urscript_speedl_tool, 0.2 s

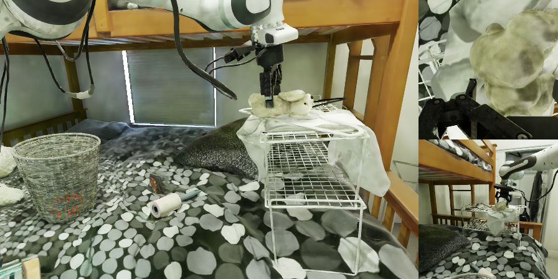R 185 133 752, 15 98 13, 43 -18 88, 89. Camera 560, -1 30 95, 100 4 0

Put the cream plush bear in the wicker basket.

speedl(in_tool([0.001, 0.001, 0.028, 0.00, 0.00, 0.00]), a=5)
rq_move(0)
